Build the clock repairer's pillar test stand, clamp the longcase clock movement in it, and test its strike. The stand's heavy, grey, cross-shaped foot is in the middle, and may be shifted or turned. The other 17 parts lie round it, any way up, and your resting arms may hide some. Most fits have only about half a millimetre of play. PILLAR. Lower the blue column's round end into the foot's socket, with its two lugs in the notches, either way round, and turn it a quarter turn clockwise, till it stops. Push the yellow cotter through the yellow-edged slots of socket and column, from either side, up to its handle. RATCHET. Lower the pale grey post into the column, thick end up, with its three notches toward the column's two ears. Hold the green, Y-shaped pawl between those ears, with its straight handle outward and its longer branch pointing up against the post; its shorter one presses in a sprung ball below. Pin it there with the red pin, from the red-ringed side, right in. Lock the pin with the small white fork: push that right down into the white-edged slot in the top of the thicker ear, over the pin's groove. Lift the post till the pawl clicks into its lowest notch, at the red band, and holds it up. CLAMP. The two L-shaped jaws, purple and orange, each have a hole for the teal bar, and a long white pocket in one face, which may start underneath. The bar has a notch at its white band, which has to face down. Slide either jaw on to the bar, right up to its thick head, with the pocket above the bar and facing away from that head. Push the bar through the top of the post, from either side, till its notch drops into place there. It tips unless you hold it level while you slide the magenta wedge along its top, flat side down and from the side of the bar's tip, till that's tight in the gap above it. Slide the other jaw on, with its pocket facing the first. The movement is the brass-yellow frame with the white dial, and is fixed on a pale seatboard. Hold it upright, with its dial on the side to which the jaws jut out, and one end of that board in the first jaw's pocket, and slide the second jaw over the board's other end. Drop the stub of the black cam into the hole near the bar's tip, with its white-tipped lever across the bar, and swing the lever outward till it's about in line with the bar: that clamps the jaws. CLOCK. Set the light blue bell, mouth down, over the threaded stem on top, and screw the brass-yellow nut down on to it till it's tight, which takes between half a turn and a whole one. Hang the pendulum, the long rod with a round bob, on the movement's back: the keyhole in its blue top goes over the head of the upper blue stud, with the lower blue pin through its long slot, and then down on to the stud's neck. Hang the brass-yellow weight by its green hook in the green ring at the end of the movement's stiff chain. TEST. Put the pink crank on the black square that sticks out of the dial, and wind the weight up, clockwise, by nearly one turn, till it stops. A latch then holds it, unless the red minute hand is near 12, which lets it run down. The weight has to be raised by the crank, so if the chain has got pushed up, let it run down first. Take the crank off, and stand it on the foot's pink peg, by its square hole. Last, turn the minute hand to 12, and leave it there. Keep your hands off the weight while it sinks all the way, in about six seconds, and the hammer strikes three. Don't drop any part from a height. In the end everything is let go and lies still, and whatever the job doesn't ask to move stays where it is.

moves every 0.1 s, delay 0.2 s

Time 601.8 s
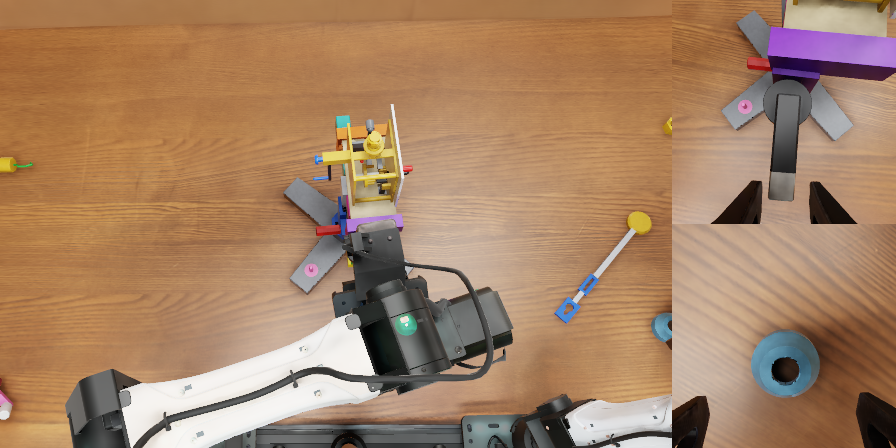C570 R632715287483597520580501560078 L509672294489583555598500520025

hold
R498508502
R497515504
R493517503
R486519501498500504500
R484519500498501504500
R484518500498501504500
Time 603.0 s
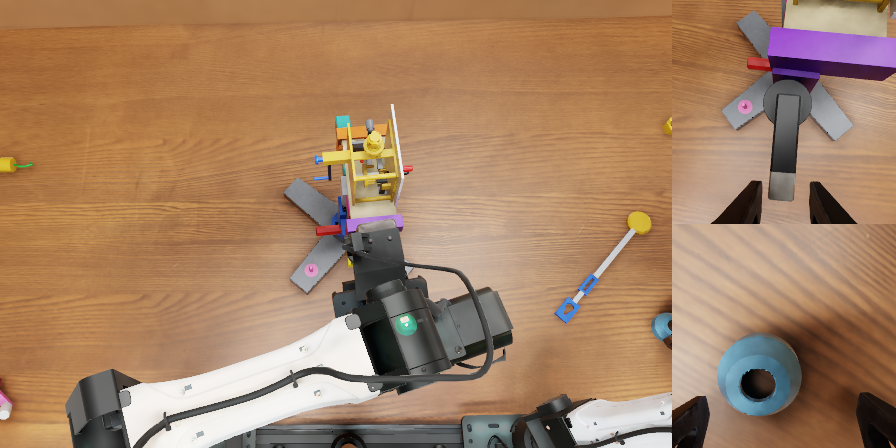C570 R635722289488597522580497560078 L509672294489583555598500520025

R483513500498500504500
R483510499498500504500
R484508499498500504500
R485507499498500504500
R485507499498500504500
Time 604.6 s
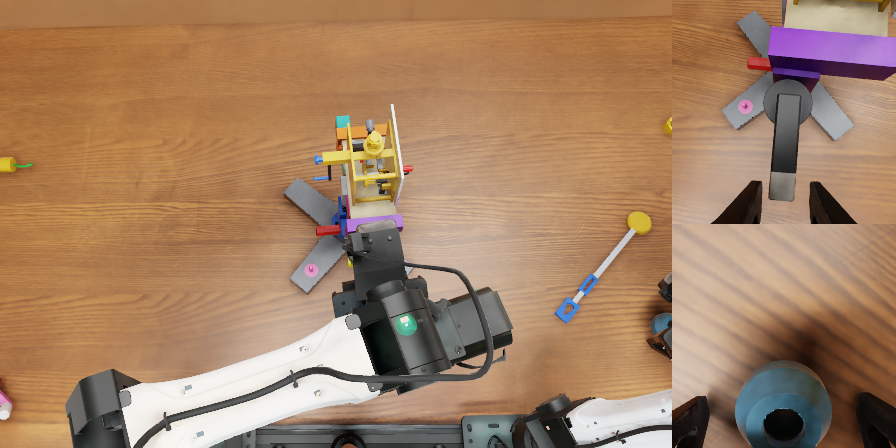C570 R631726289484597521580500560067 L509672294488583555598500520025

R500500500500500500460
R500500500500500500460
R500500500500500500460
R500493500
R500486500
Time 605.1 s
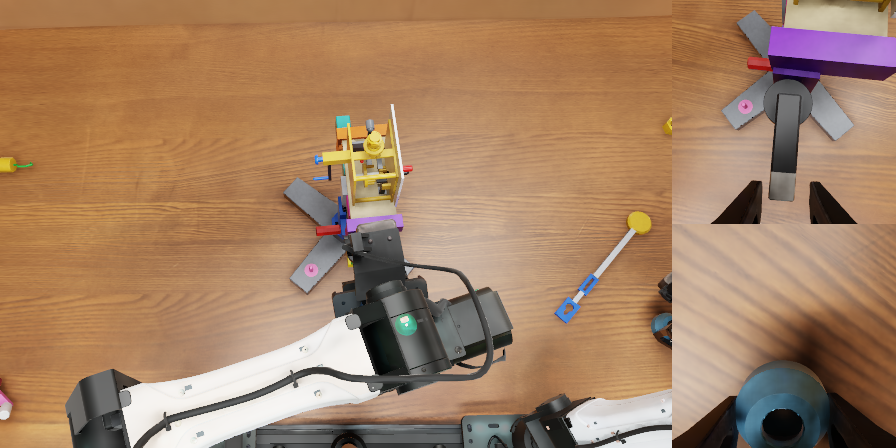C570 R631726289484597521580500560045 L509672294488583555598500520025

R502481501
R504475502
R509476504502500496490
R513478506503500494490
R512483506503500494490
R510484505502500495490
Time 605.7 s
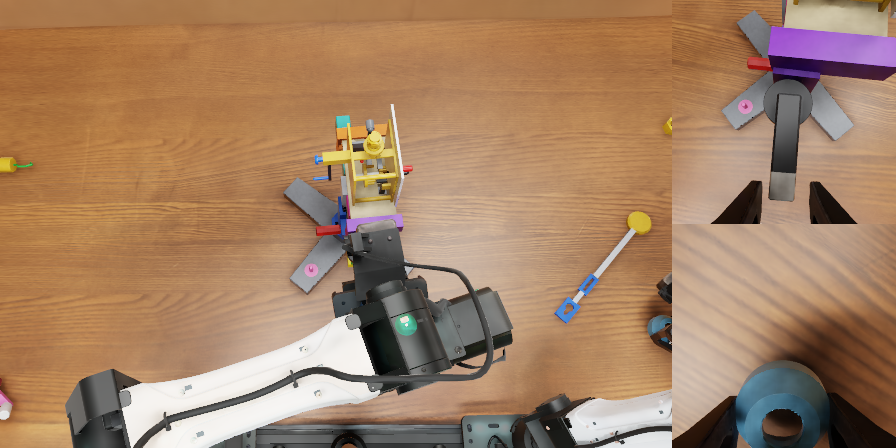C570 R629724288481596519580505560045 L509672294488583555598500520025

R510484505502500495490
R510484505502500495490
R510487504502500496490
R505493502
R502498500
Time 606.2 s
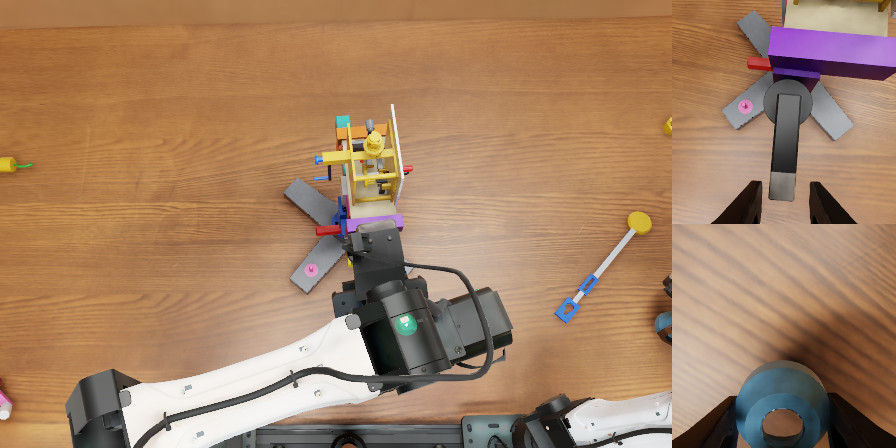C570 R630721289484597520580501560045 L509672294488583555598500520025

hold
hold
hold
R490493508500501500490
R480486517500502500490
R477483520
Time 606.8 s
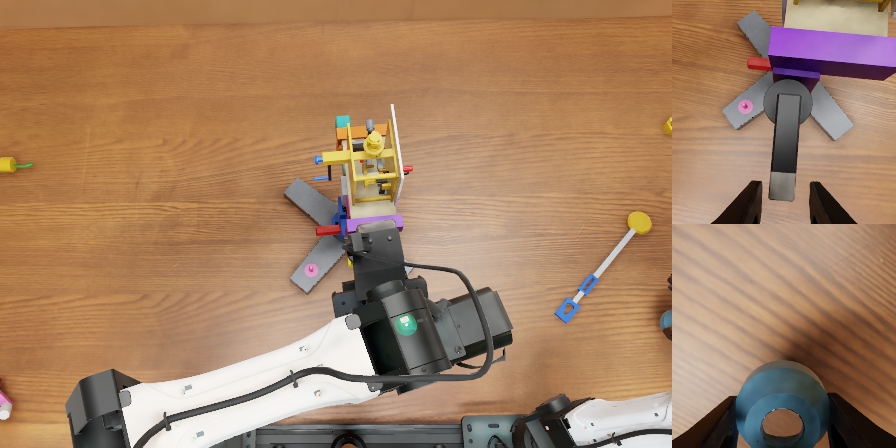C570 R631720290485597521580500560045 L509672294488583555598500520025

R472488521500504502490
R468494521499505503490
R463496524499506504490
R470500514498506504490
R471504513498506504490
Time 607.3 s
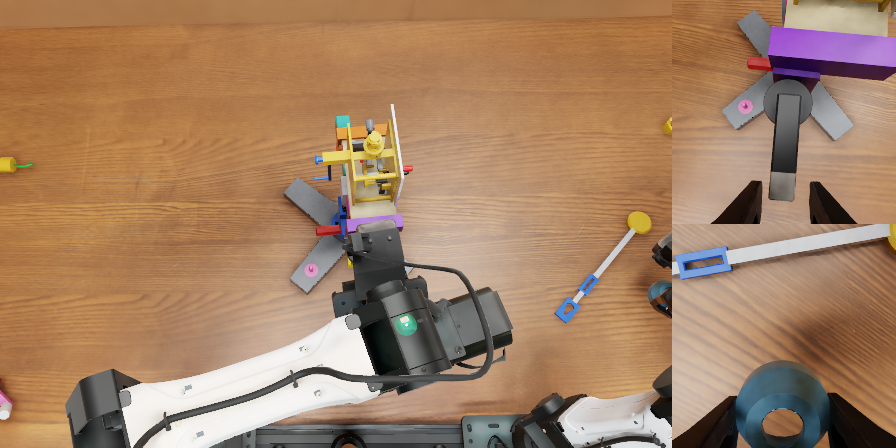C570 R623712301488597522580496560045 L509672294488583555598500520025

R468506516498506504490
R461506521498505504490
R473506514498505503490
R475508514498506503490
R472510517498506502490
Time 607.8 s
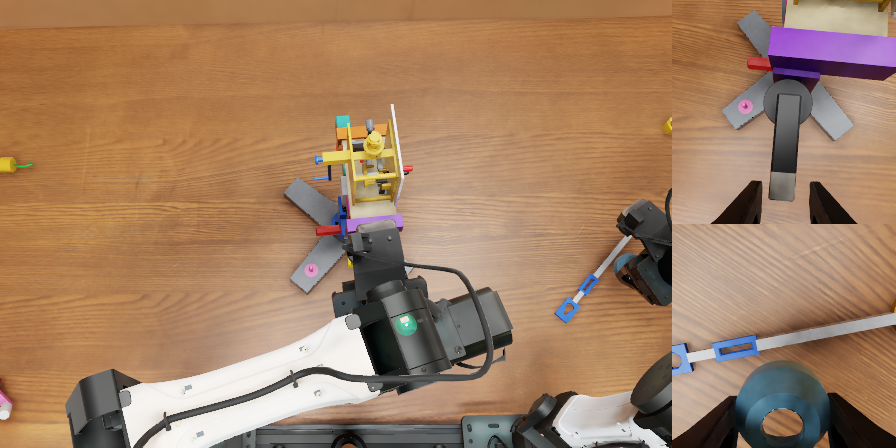C570 R610710310486597522581498559045 L509672294488583555598500520025

R466511522498506502490
R475512512497506502490
R476515511497507502490
R474518515497506502490
R467521519496505502490
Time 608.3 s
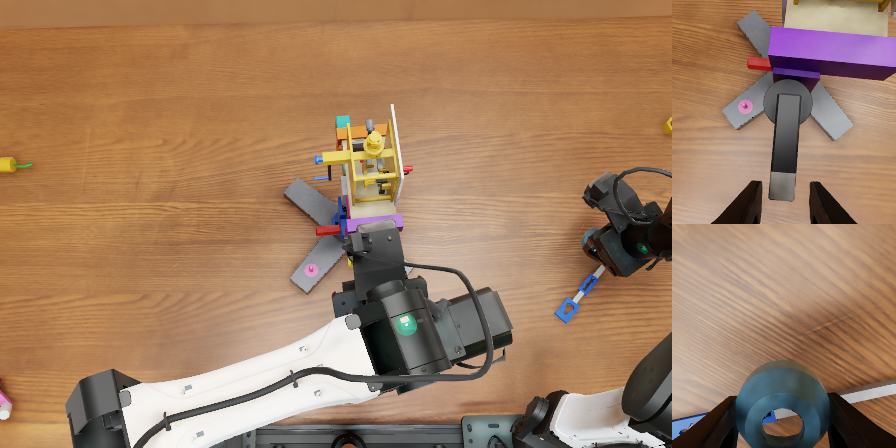C570 R600709320487596524583497556045 L509672294488583555598500520025

R477522510494505503490
R481526508494506502490
R485526510495506501490
R483526511496505501490
R485526507495505501490
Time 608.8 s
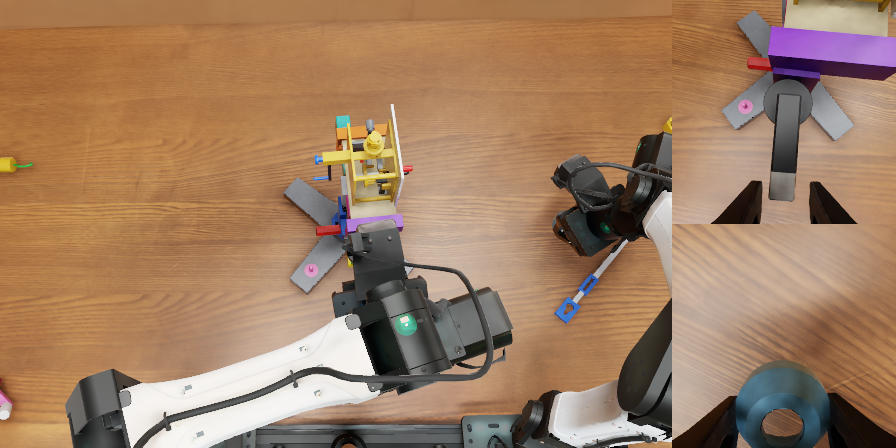C570 R590712328487596525584497553045 L509672294488583555598500520025

R488523505496504501490
R492520501496504501490
R496521498496503500490
R499523496496502500490
R499525494495501500490
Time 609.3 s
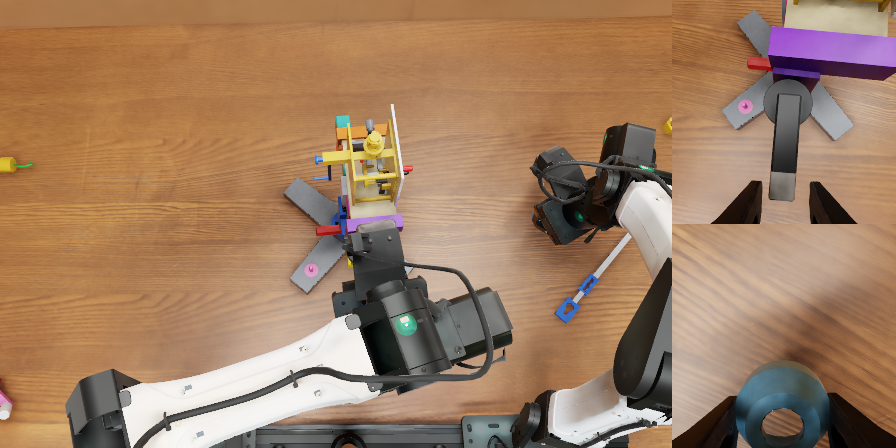C570 R585716333487596526586498550045 L509672294488583555598500520025

R498527492494501500490
R497528490494500500490
R497529490494500500490
R497526489494500501490
R498522489494500501490
